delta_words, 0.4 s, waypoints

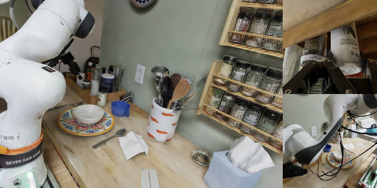R -325 415 1128, 61 78 9, -17 2 99, 44. Camera 513, 7 38 92, 98 -18 0

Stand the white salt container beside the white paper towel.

R right 1 up 1 near 2 tipaway 0 close 40
